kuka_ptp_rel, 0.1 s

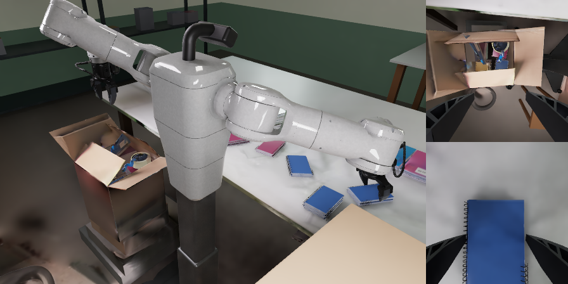R joints -20 -33 -3 -76 142 27 -56, 494 -370 29, 23 -14 -96, -52 -85 0, 89. L joints 35 62 -3 -108 -48 44 -60, -21 587 230, -2 0 -100, 10 -99 0, 90. Camera -534 -645 779, 58 63 -52, 74 -68 0

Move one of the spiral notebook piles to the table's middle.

R: PTP_REL {A1 0.03, A2 -0.30, A3 -0.10, A4 0.37, A5 -0.12, A6 0.40, A7 -0.02}
R: GRIP(49.2)
